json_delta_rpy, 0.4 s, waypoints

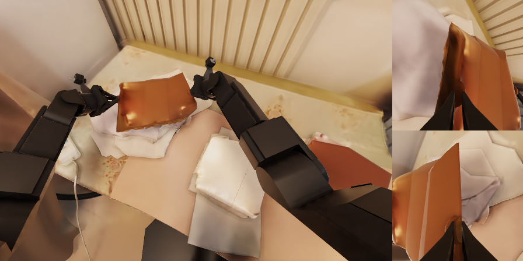R 687 41 210, 45 56 -69, 15 -81 -56, 9. L 652 329 211, 64 -46 -62, 15 -72 68, 9. Base. Camera 218 26 710, 51 0 -86, -1 -100 -1

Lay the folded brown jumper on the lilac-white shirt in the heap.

{"right": {"rotation": {"roll": 0.1, "pitch": 0.0, "yaw": 0.1}, "grip": 0.00}, "left": {"position": {"x": 0.2, "y": -0.1, "z": 0.2}, "rotation": {"roll": -0.1, "pitch": -0.1, "yaw": 0.1}, "grip": 0.00}, "base": {"forward": 1.7, "left": -6.2, "turn_left": 2.3}}
